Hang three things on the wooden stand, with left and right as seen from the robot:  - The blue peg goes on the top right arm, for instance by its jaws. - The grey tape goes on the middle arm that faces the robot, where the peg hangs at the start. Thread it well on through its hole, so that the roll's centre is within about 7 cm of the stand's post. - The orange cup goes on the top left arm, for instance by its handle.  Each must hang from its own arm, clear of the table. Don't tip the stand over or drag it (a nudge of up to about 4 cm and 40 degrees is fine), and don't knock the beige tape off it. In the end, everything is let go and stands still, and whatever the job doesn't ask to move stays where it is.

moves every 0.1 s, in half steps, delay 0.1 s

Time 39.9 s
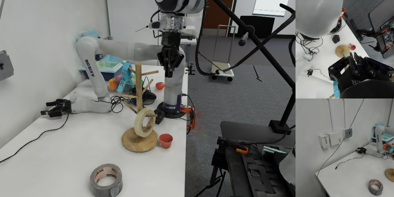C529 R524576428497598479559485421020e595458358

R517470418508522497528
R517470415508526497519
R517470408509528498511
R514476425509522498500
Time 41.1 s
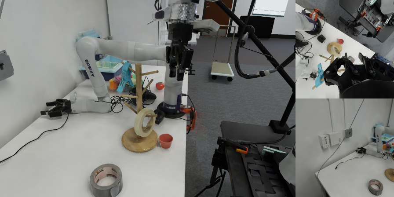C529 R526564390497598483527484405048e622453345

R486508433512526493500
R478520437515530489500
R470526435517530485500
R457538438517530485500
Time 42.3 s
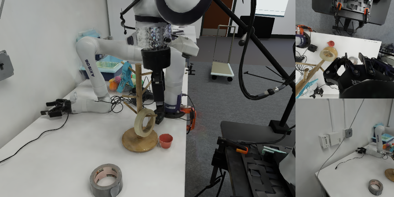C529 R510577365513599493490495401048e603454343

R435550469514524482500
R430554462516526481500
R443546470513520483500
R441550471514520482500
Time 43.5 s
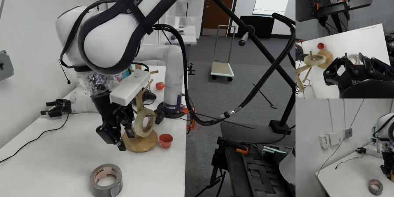C529 R487597351532595493459507409048e567470346

R436566487495526489500
R427572489492530489500
R442560495496526491500
R441566501493526490500
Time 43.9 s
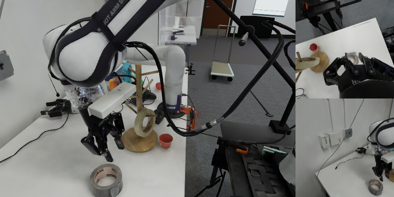C529 R478606348534593484449504414048e557480348

R438570501493528490500
R433572500492530489500
R443564500493524490500
R447560499493522490500
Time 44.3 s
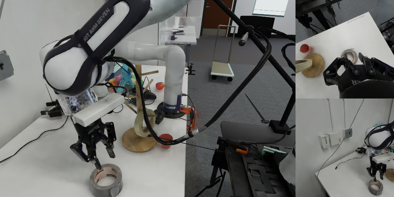C529 R470614349534591475439501421048e550490351

R453554497496520491500
R458546496496520491500
R462542496497518492500
R469536495500514493500
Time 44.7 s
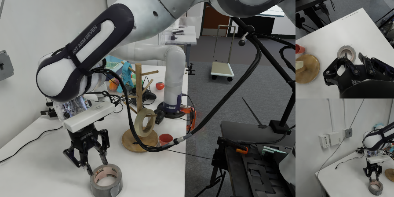C529 R465620349534589468433499426048e545499353

R475532496500512493500
R480528497500512493500
R482526496500512493500
R484526499500510493500
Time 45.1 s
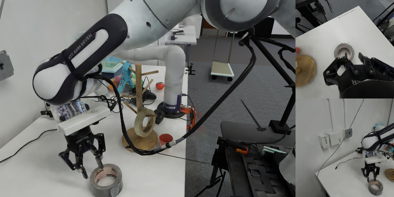C529 R461623348533587465430498429048e543505355

R486526498501510494500
R490524497502508493500
R495520496502508493500
R498516497502506493500
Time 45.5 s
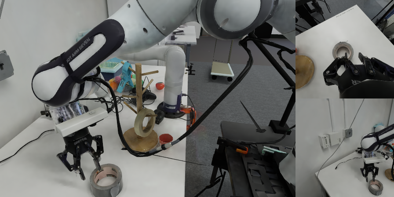C529 R459624348533587463428497430048e541508356

R499512496504506495500
R500512497504506495500
R502512496504504495500
R503510498504504495500
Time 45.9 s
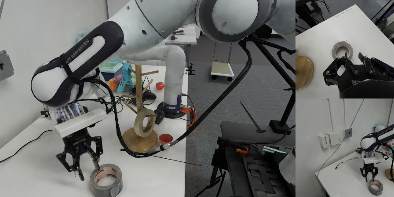C529 R459625348533587462427498432048e541509356

R502508499
R500506500
hold
hold
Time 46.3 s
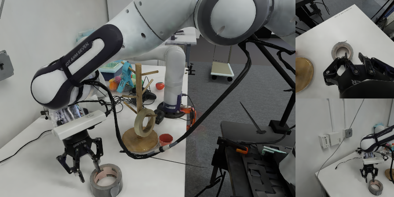C529 R459626348534586462426500433048e541511356

hold
R502500503
R504500505
R505500506
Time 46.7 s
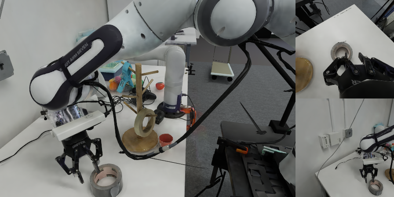C529 R459626347534586462426500433048e541511355

R505500506
R504500505
hold
hold
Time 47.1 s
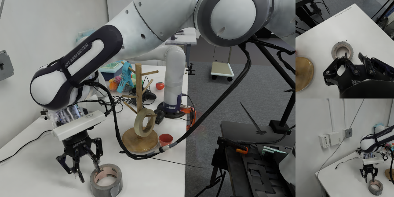C529 R459626348534587463426500433048e541511355

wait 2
R507514492500498500491
R513528488500498500491
R515538484498500501493
R512536489
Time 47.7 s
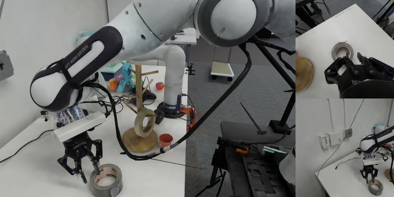C529 R461628347536586464427502432039e540511355

R506534491
R503530490
R500528490
R501526487
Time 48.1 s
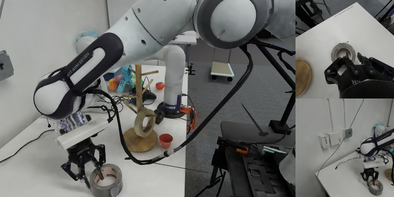C529 R463632346536586464427502432040e540512354

R501526487
R501526487
R499526488
R497522490498500507500
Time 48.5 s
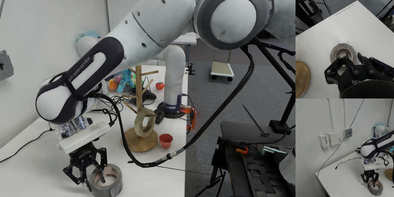C529 R464634345536586464427503432040e540512354

R496516491498500507500
R494512492496500505500
R492508493496500505500
R492508493496500505500
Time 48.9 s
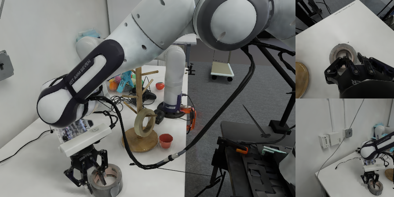C529 R464635345536586465427503432040e540512354

R494508495496500505500
R494508495496500505500
R495506494
R496502495
hold
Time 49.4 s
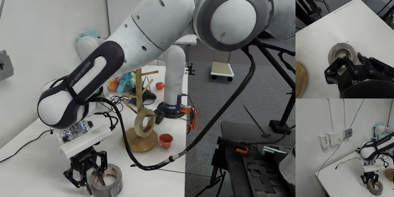C529 R463637344535587464427501432040e540513354

hold
hold
hold
hold
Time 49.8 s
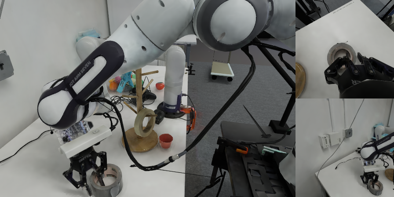C529 R463637344534587463427500432040e540513354

hold
hold
hold
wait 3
R503500500500500500461
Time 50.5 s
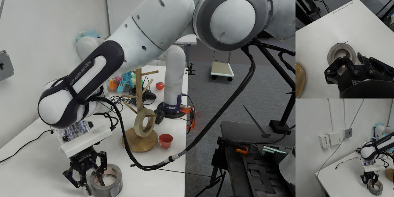C529 R463636344534586463427500432039e540513354

R503500500500500500461
R503500500500500500463
R500498500500500500472
R500498500500500500482
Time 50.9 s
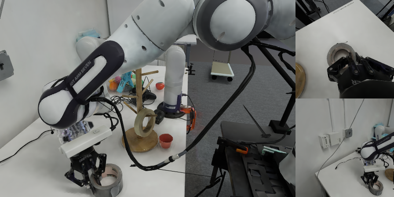C529 R463637344534586463427500432017e540513354

R500498500500500500484
R500498500500500500484
R500498500500500500484
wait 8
R504472509501496502490
R507444517501492504490
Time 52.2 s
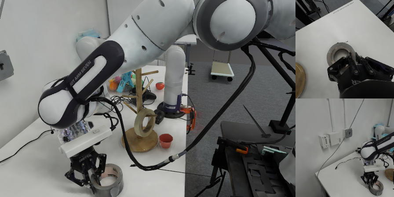C529 R463636344534586463427500432017e541511354

R543422521501478512490
R578410522500464517490
R611408520501454519490
R631408516503450520490
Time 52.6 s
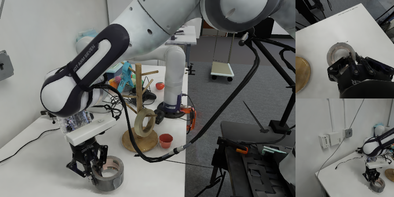C529 R468626347532588466437493423017e546499354

R639410514502448523490
R642410517502448523490
R640410529503450525490
R634410538503452525490
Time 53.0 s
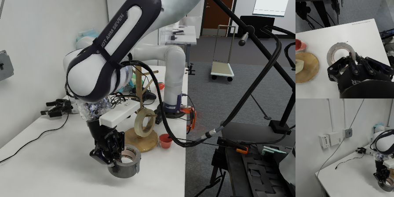C529 R488613349529592473462485409017e561477352

R632410554505458526490
R629408567506464525490
R613416569508472524490
R594424567508476521490
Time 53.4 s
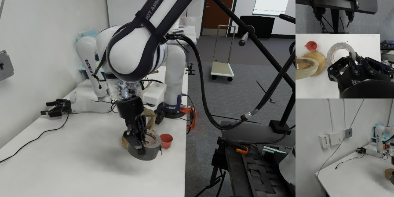C529 R504603357523594477478482404017e577464350

R579434564507480520490
R553450548506484515490
R547452550506484515490
R545452554506484515490
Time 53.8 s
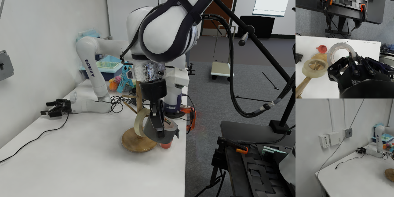C529 R516595364517596479488481403017e593457347

R549446560507482517490
R539452553506486515490
R540448555506486515490
R543446558506484515490
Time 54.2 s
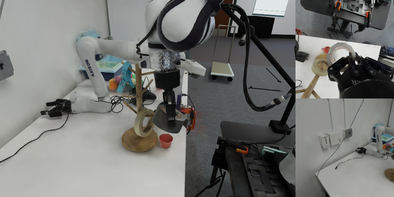C529 R524591370513597480494481402017e602454345

R549442563507482517490
R537448554508486514490
R540446555508486514490
R543442555506484515490
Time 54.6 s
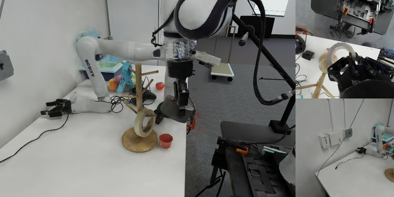C529 R532585378507598482502482402017e614453342

R551438562506482515490
R542446554505486511490
R543444558505486511490
R542442564505484514490
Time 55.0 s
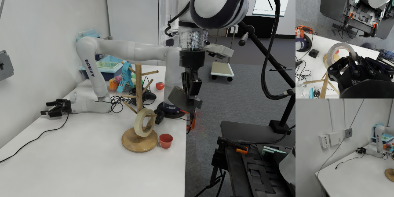C529 R539580384502599483509483402017e622453339

R546438573505480514490
R536444563504484512490
R521450572505480514490
R507458584505472514490
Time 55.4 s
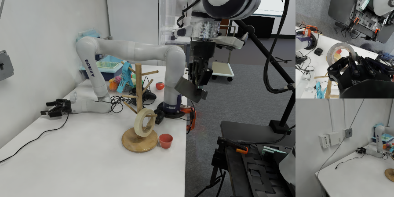C529 R545575392496599484517485403017e629453337

R499464590505470514490
R477474601505470514490
R458482608505468514490
R439492612504466512490
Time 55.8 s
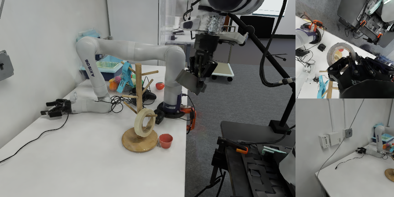C529 R546572402490598483533487406017e629453339

R440496591503476508490
R430504591503476508490
R423508594504474509490
R417508600505472511490
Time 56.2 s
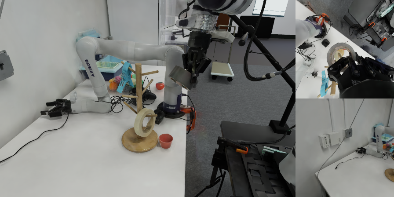C529 R540573411486597481545489411017e621453346

R429506592506476508490
R434504589505478506490
R438502581505480506490
R441500575504482505490
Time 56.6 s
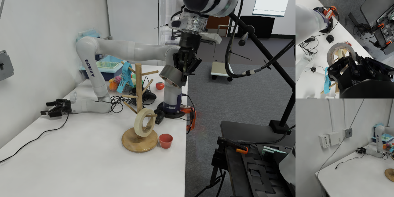C529 R533576421483597481556493417017e610454352

R447498566504484505490
R453498557502486503490
R457496549502488503490
R460492544501490502490
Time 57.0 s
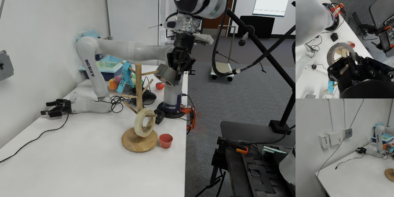C529 R530577425482596481560495420017e605455355

R464492542501490502490
R465490540501490502490
R467492539501490502490
R470490534500492500490
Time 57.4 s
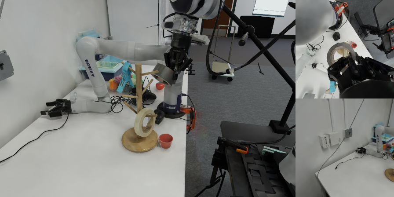C529 R528578428482596481563496422017e602455357

R475490531
R477488527
R479488525
R479488523
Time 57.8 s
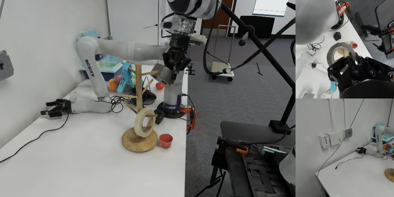C529 R527578429482596480564496423017e600456358

R479488523
R481490521
R483492517
R488494511
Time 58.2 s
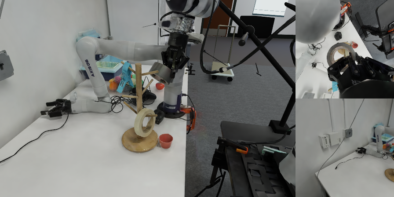C529 R525577431482596480565496424017e598457358

R494498505
hold
hold
R502498496
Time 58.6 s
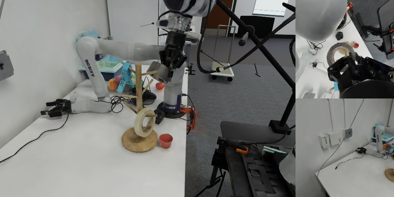C529 R524576432483596480565496424017e597457359

R502498496
R502498496
R502498496
R502498496
R502498496
R502498496
R502498496
R502498496
R502498496
R502498496
R502498496
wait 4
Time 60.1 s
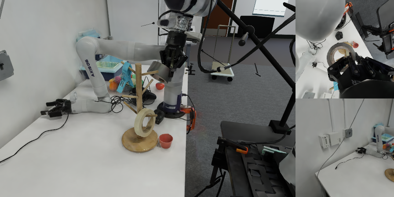C529 R524576432482596480565496424017e598457359

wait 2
R489514481
R476528461
R464538444
R460540442503504500490
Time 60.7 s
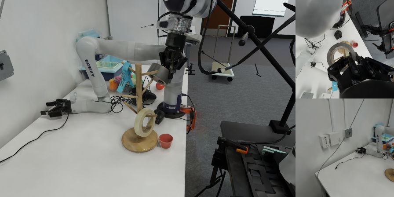C529 R522579426483596478566495425017e597457358

R468532456503506500490
R474528467503508500490
R478524477503508500490
R480522480503508500490
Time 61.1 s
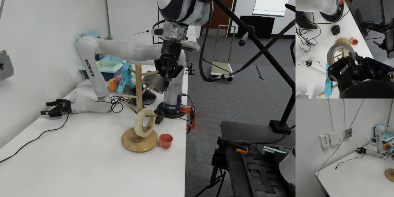C529 R518583419483596479566495425017e596457357

R481520481503506500490
R482518486503506500490
R485516493503506500490
R489518498503508500490
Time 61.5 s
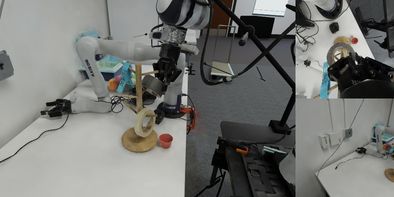C529 R516585416482596479566496425017e596457356

R491522504502506499490
R492526506503506498490
R492526509503506498490
R492524509504506499490
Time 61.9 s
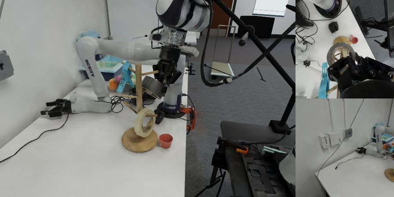C529 R516587415482596479566496425017e595457356

R492520509
R492514509
R492512509
R489510508
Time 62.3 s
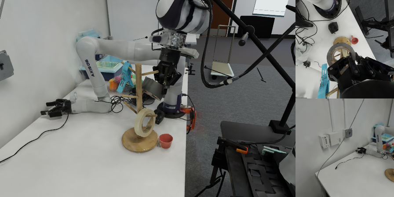C529 R516588416482596479565496424017e594457356

R492510506
R494508505
R496504505
R498500504
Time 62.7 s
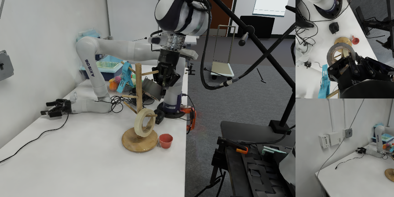C529 R516589416482596481564497423017e593458357

R498498504
R498496504
R498496504
hold
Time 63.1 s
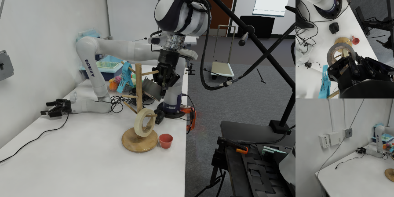C529 R515589416481596481564497423017e593458357

hold
hold
hold
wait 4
R500500497497498500515
